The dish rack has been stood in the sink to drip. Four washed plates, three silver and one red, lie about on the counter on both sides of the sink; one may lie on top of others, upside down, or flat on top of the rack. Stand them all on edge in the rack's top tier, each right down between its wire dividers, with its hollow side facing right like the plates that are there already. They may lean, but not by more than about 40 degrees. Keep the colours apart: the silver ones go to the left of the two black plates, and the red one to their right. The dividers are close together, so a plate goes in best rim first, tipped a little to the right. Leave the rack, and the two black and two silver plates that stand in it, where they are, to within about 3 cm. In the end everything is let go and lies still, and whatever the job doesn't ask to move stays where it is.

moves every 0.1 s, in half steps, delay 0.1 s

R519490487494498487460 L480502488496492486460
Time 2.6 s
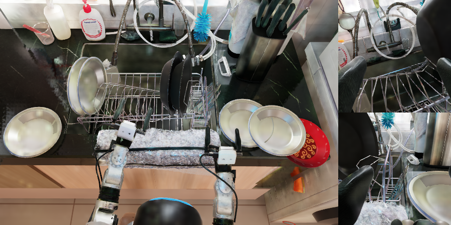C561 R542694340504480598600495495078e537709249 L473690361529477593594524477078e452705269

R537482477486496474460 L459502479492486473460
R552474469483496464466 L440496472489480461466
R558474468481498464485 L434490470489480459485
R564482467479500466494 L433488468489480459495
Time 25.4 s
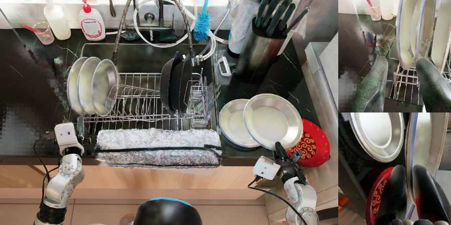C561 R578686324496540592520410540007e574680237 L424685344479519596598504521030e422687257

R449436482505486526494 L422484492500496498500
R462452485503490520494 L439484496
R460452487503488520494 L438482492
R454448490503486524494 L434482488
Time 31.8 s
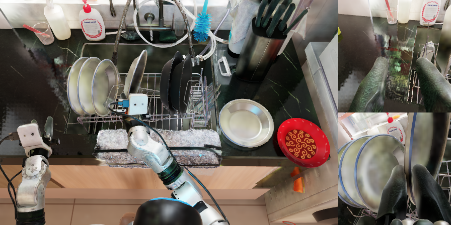C561 R467671358473514595592531522006e512682286 L403681341476519595597503524030e419681252

hold
hold
hold
hold
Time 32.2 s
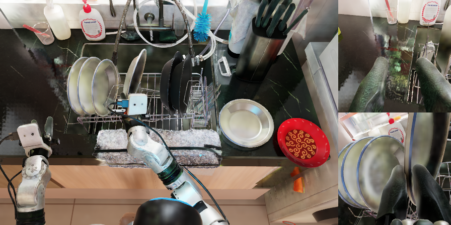C561 R466670357473513595592531522006e512682286 L403681341476519595597503524030e419681252

hold
R497508496497492508494
R495516493494484517494
R495534493492482519494
R497548494494484517494
R499546496497492508494
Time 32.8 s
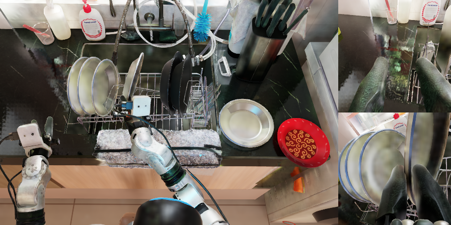C561 R466674357465514593588538528006e513685284 L403681341476519595597503524030e419681252

R497538496
R499532496499498494494
R506540499498498486494
R506530499496498488494
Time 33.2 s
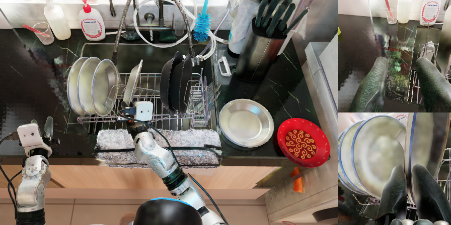C561 R466681356462514591587539530006e514688283 L403681341476519595597503524030e419681252

R494524501496500484494
R486520502495500480494
R482522502495500476494
R490520501494500485494
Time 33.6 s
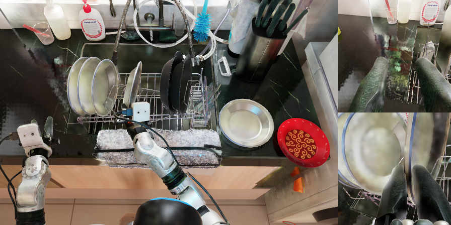C561 R465684356463519591590531530006e514687283 L403681341476519595597503524030e419681252

R492520501494500487494
R492518503496502486494
R488520504494500483494
R488522502494500483494
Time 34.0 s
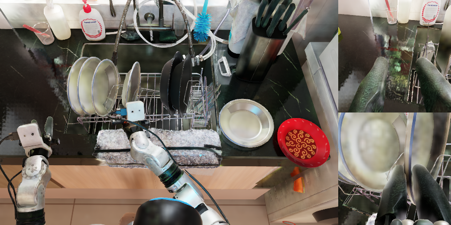C561 R463685356465523591593523530006e513684284 L403681341476519595597503524030e419681252

R492522501492500485494
R496520501493500491494
R500520500493500495494
R502518498
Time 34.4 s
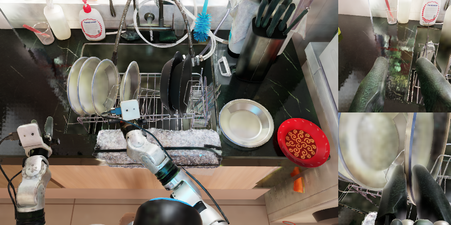C561 R462685357467526591594517530006e511681285 L403681341476519595597503524030e419681252

R502516498
R502516498
R502516498
R500516498
R500514498
R500512498
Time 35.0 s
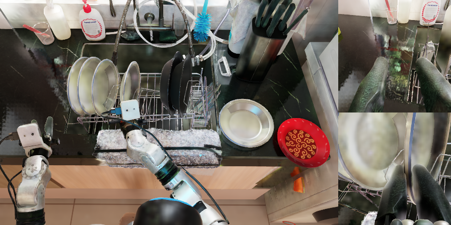C561 R462686357467527590594517529006e511681285 L403681341476519595597503524030e419681252

R500510498
R500508498
R500506498
R500504500
hold
R500502500500500500525
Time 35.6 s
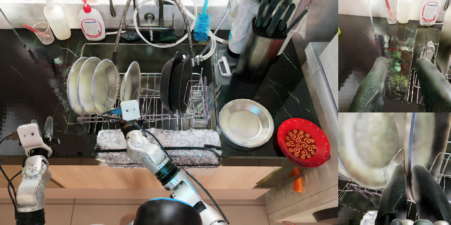C561 R462687357467528590594517529006e511682285 L403681341476519595597503524030e419681252

R500502500500500500525
R500488502504502503519
R501480504507502505500
R501482504506500503500
